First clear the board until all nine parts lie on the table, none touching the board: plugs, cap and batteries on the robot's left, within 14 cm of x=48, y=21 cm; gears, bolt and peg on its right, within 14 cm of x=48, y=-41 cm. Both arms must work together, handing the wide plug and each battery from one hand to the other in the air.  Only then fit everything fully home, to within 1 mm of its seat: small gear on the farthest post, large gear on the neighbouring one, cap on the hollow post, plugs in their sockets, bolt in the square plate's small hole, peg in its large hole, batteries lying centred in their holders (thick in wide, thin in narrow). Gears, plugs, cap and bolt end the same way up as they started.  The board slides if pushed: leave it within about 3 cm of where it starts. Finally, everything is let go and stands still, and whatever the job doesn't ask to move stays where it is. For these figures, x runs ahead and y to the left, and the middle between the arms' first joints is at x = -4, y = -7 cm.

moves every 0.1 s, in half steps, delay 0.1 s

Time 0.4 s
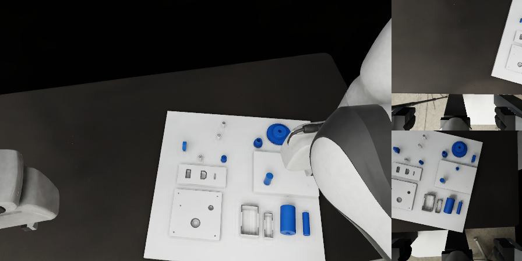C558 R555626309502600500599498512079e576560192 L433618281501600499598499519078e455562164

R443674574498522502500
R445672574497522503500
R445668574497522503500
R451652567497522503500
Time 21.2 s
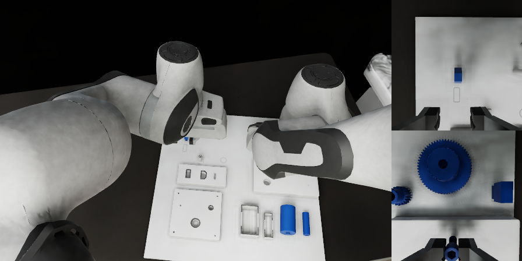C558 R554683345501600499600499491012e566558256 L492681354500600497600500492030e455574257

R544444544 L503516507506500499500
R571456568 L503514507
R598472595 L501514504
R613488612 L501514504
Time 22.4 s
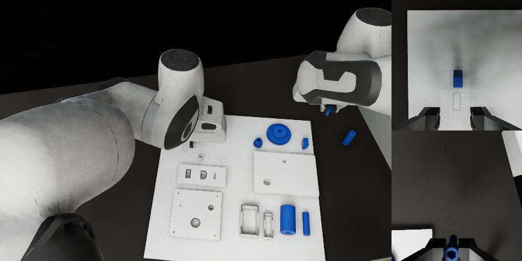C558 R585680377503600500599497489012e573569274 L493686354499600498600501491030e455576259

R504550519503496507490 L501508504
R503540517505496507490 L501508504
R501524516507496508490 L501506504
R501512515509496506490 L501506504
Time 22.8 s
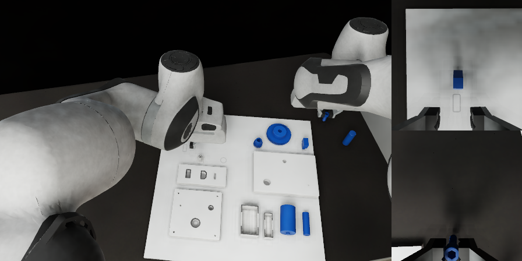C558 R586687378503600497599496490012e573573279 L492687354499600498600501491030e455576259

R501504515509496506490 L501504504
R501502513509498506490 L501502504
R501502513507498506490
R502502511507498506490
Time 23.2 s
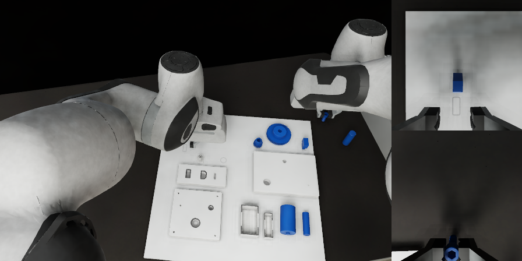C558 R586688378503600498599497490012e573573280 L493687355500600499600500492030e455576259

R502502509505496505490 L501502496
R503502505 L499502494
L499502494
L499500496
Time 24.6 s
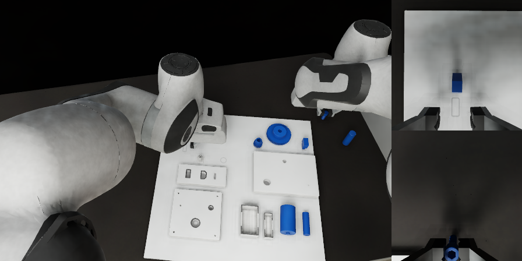C558 R586688380500600501600500492012e574574280 L493687355500600500600500492030e455576259

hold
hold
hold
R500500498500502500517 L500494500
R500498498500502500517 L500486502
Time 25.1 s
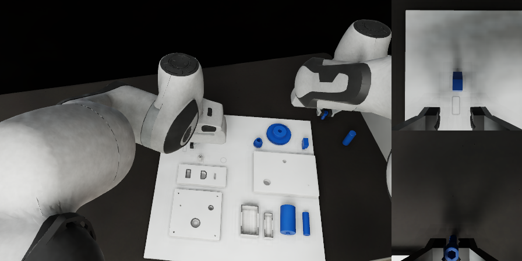C558 R586688380500600501600500492012e574574280 L493687355500600500600500492030e455576259

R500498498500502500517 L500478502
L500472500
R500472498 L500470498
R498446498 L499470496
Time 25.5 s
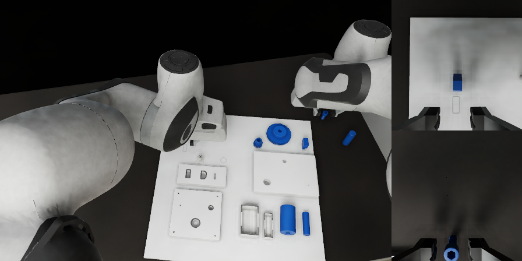C558 R586688380500600501600500492030e574573280 L493684356500600502600500492030e455575258

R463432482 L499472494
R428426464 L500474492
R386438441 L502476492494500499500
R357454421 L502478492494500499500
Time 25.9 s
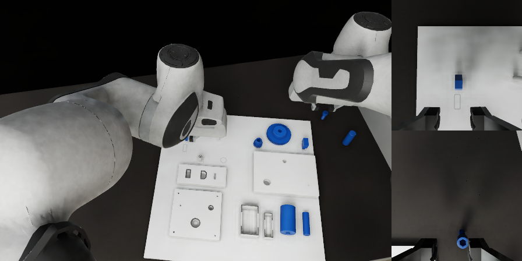C558 R581682380500600503600501491029e573571277 L492681356499600503600501492030e455573256

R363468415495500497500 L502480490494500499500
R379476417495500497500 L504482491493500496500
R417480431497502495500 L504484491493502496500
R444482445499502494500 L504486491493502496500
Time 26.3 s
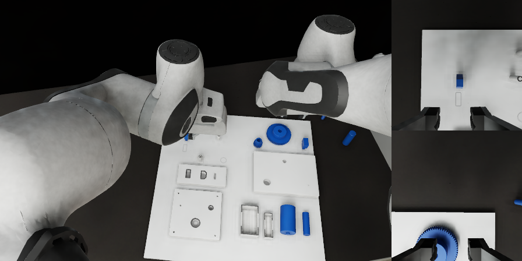C558 R559679371498600501600502492029e567566270 L492678356499600503600502492030e455572255

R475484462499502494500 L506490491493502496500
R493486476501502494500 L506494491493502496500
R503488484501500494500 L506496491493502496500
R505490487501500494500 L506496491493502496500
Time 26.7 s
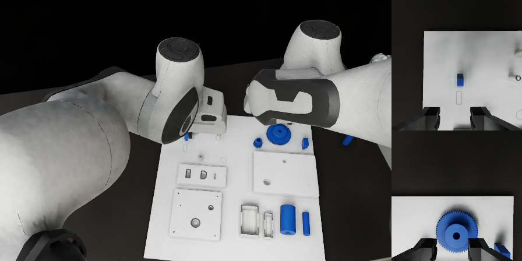C558 R553678367498600500600502491029e566564267 L492677356498600503600502492030e455572255

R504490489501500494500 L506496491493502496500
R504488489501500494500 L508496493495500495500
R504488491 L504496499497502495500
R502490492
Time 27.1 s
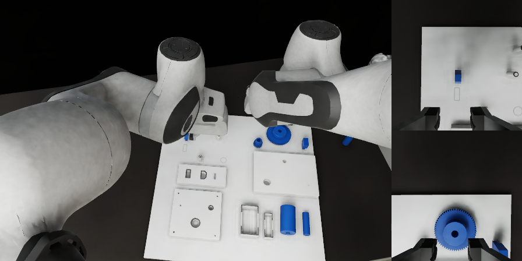C558 R554678366499600500600501491029e566564266 L493677355499600501600501492030e455572255

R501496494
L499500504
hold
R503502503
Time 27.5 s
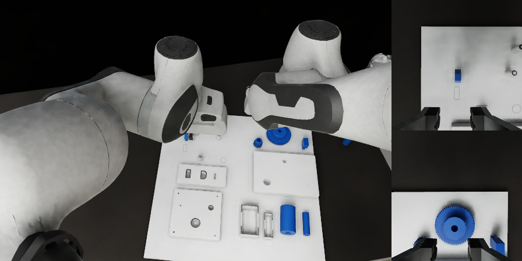C558 R554676365500600500600500491029e566563265 L492677355500600501600500491030e455572254

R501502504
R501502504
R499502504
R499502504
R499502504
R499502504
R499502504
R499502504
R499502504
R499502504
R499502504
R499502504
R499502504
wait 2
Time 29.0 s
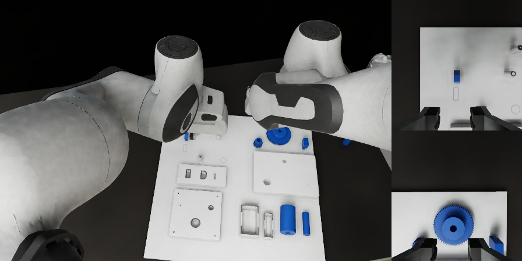C558 R554677365500600500600500491029e565563265 L493677355500600501600500491030e455572255

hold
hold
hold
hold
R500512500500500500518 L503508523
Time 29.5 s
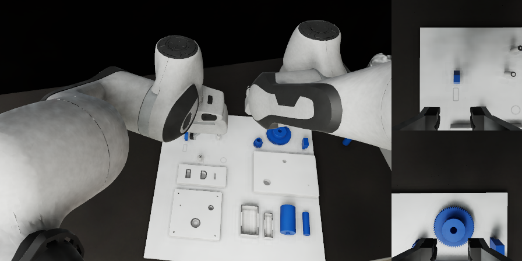C558 R554677365500600500600500491029e565563266 L493677355501600501600500491030e455572255

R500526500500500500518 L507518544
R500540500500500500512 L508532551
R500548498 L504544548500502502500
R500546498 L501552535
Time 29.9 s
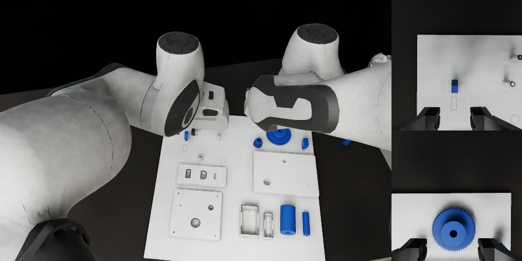C558 R554680365500600500600500491049e565564267 L494678359502600501600498492030e455575258

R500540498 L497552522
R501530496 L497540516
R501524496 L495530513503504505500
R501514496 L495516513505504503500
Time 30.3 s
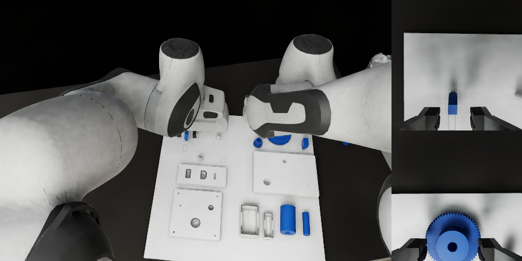C558 R554686366500600500600500491049e565566270 L494686361502600498600498492030e456580263

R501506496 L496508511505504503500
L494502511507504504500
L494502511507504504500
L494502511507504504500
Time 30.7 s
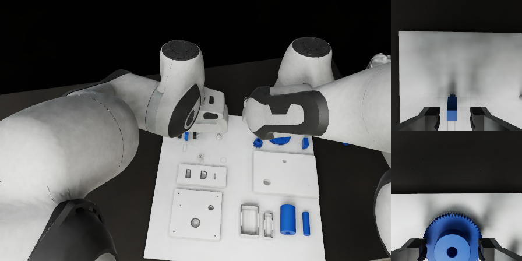C558 R554687366500600500600500491049e565567271 L495687361502600497600498492030e456581264

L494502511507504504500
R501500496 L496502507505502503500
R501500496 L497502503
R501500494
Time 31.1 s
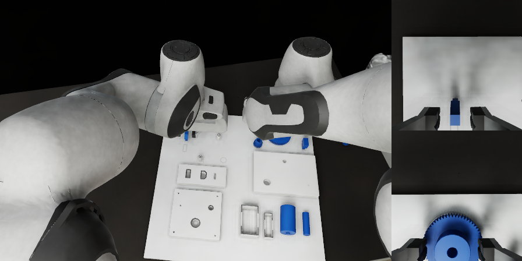C558 R554687366500600500600500491049e565567271 L494687362501600500600499491030e456581264

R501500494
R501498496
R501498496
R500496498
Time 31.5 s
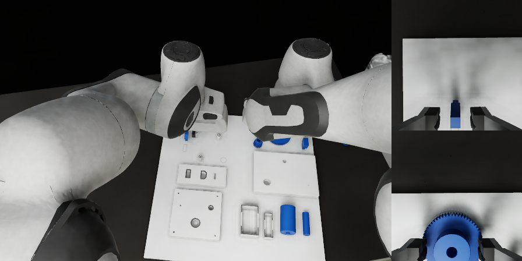C558 R554688365500600500600500491049e565567271 L494687363500600500600500490030e456581264

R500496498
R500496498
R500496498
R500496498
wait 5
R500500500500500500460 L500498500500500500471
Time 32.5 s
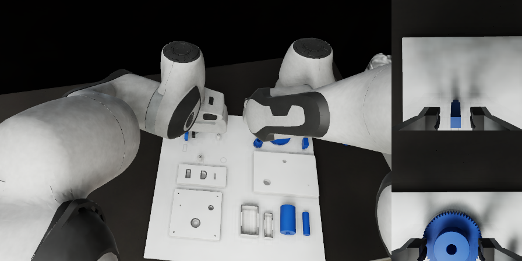C558 R554687365500600500600500491049e565566271 L494687363500600500600500490030e456581264

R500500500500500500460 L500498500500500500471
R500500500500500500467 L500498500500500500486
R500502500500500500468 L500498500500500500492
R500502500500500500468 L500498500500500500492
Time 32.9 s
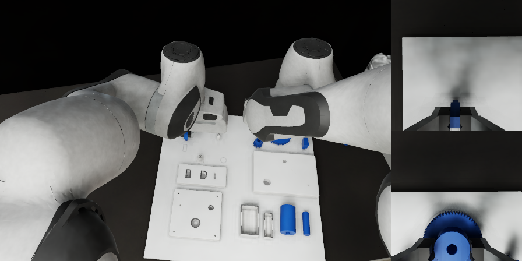C558 R554687365500600500600500491033e565566271 L494687363500600500600500490009e456581263

R500500502 L500498500500500500492
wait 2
R500486502 L498478498
R500472502 L498456498
R507454497 L470440477
R514440491 L444432457
R540440474 L404446424
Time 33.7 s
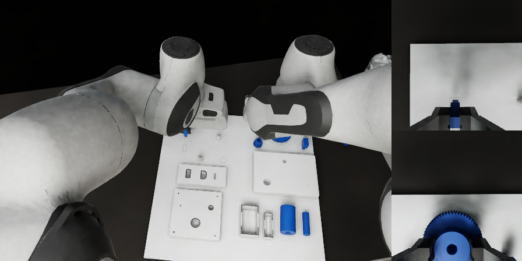C558 R554684366500600502600500491033e565565269 L493683363500600502600500491009e455578261

R564444458 L375460398
R588460443 L361478383495502497492
R602472436 L359486376497504495492
R602484432 L361492374497504493492
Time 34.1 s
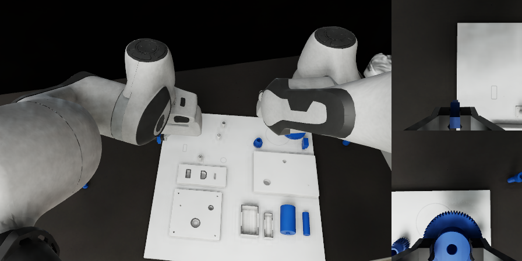C558 R563677362501600503600499490033e567561263 L475678353498600501600502492009e450569252

R596492435 L365492375499504494492
R585498438 L367492377499504494492
R577502445 L370490382501504496492
R569510453 L378490390501504496492
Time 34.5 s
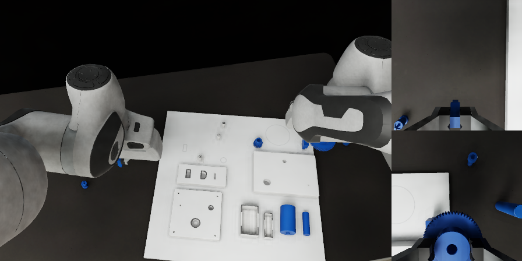C558 R578676354501600500599499490033e571559257 L454678337498600500600502493009e446562239

R564516460 L387490396501504494492
R549528470 L401498409501504494492
R538536475 L411506418503504495492
R521542486 L432526436503504495492
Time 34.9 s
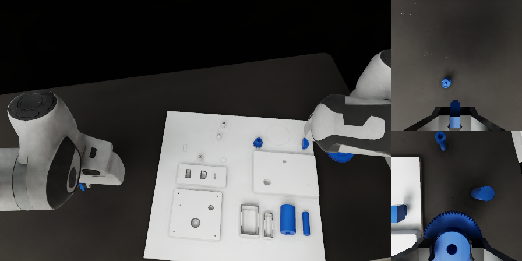C558 R587679348502600500600498490033e573558255 L435678323498600499600502493009e444557230

R511548494 L449540450503504495492
R505548503 L474550470501504494492
R503546507 L489554485501504494492
R502540509 L498550498501504494492
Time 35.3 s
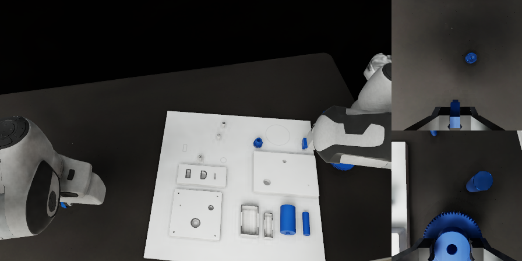C558 R589684346502600500600498491033e573559256 L428683316498600500600502493009e442557227

R502534509 L499546504501504496492
R502524509 L497532505499504496492
R502516509 L496520507499504496492
R502512509 L494512507
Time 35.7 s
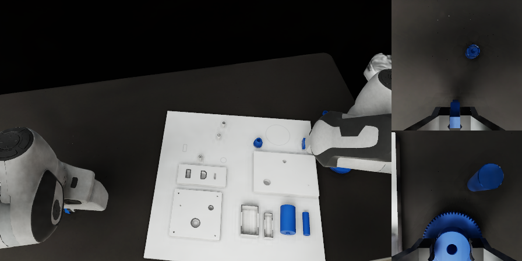C558 R589688346502600500600498491033e574560259 L428688315499600500600501493009e441558231

R502510509 L494506509
R502508509 L494506509
R500506508 L494506509
R498504508 L496506509
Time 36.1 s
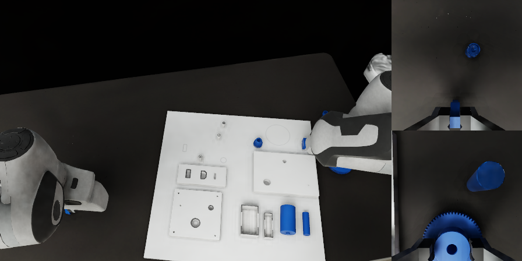C558 R589689346501600500600499491033e574560260 L428689315499600500600501493009e441558231

R498502508 L496506509
R497502505 L498504508
L499502506
hold
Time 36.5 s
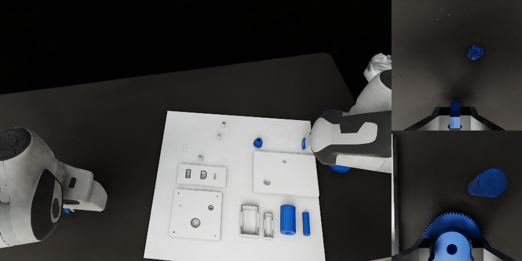C558 R589689347500600501600500491033e574560261 L427689316500600500600500491009e441558232

hold
hold
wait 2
R500500498500500500516
R500498498500500500516
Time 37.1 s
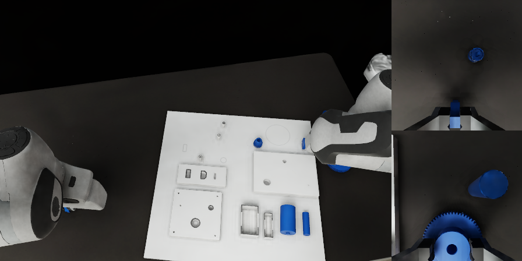C558 R589689347500600501600500491033e574561261 L427689316501600500600499491009e440559233

R500498498500500500516
hold
R500468498
R498440498
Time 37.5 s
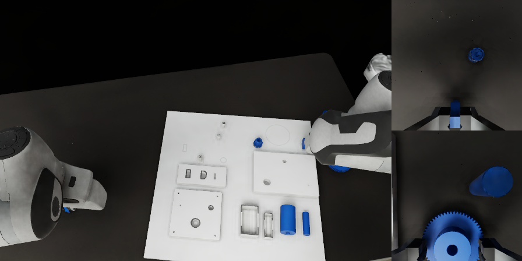C558 R589690347500600500600500491049e574561261 L427689316501600500600499491009e440559233

R476420470500502500500
R452406439
R419420399498504500500
R397440368498506498500
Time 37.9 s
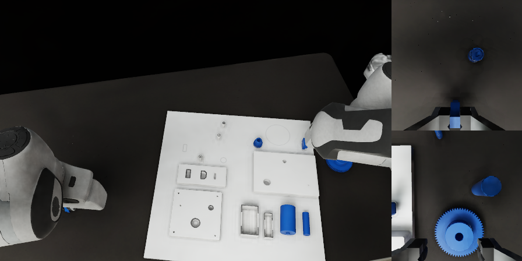C558 R586682346499600501600501491048e573558255 L427689316501600500600499491009e440559233

R385462347499506496500
R385474338499506496500
R391480342501506496500
R398482347503506497500
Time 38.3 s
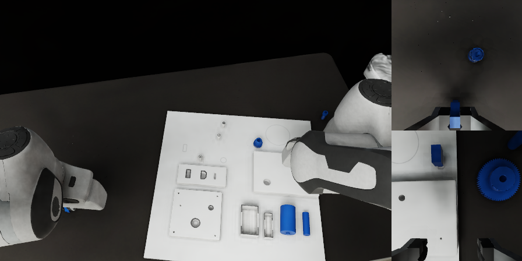C558 R569679329499600499599501489048e570554239 L427689316501600500600499491009e440559233

R410482364505506497500
R422484377505506497500
R441486402506506499500
R456490419504506499500
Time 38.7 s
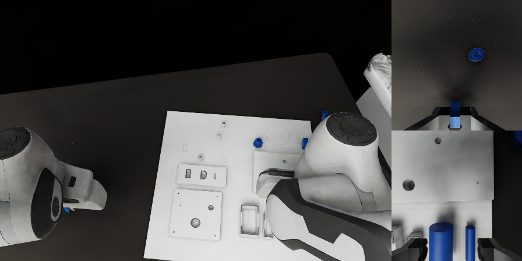C558 R555678312500600498599500489048e569552224 L427689316501600500600499491009e440559233

R475492444504506499500
R488492463504506499500
R495492474504506501500
R498494481
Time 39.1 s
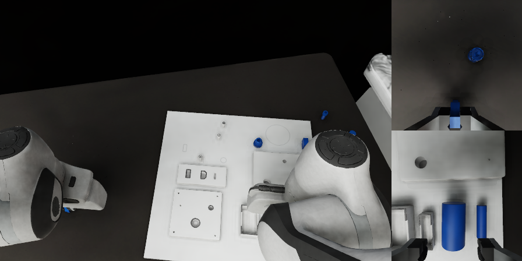C558 R551677306501600499599499488048e569553217 L427689316501600500600499491009e440559233

R498494481
R497496483
R497494483
R498496489
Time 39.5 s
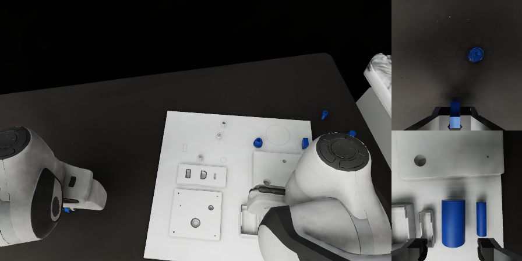C558 R550677305500600500599500486048e570553215 L427689316501600500600499491009e440559232

R501496494
hold
hold
hold
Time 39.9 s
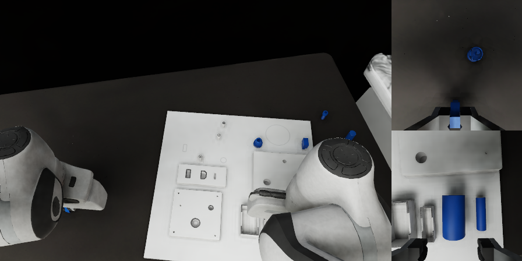C558 R550676303500600501599500485048e570553212 L427689316501600500600499491009e440559232

R499502504
R499502504
R499502504
R499502504
R499502504
R499502504
R499502504
R499502504
R499502504
hold
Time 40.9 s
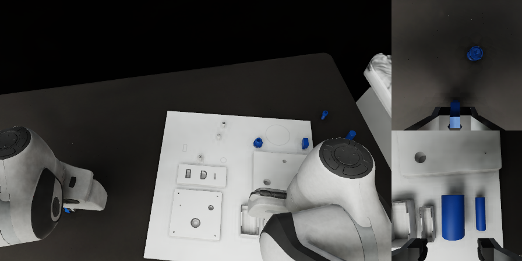C558 R550677303500600501599500485048e570553212 L427689316501600500600499491009e440558232

hold
hold
hold
hold
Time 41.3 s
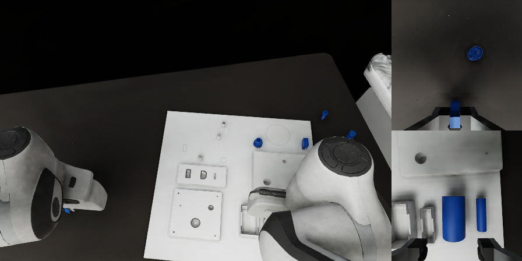C558 R550677304500600501599500485048e570553213 L427689316501600500600499491009e440558232

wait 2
R498520500
R496542499
R497554497
R497562493
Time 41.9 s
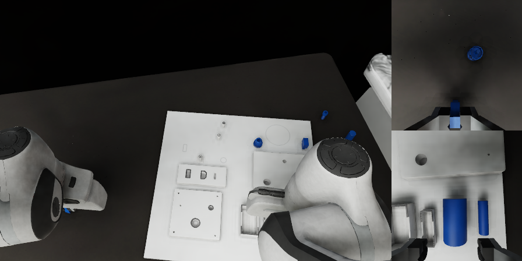C558 R550679305500600502599501485048e570553216 L427689316501600500600499492009e440558232

R499554494
R499544494
R499526496
R499514496
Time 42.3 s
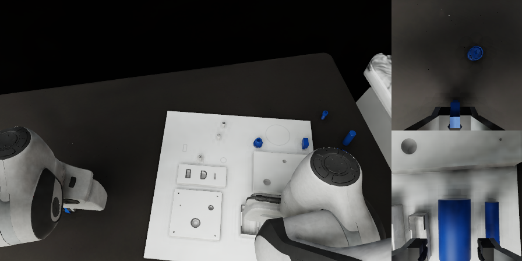C558 R550686304499600501599501485048e568552225 L427689316501600500600499492009e440558232

R499506496
hold
hold
hold
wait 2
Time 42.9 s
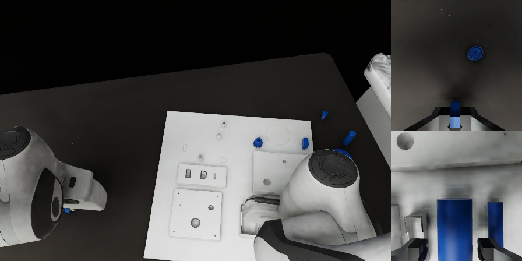C558 R549687304500600501599501486048e568552227 L427689316501600500600499492009e440558232

hold
R503500497
R504500499
hold
hold
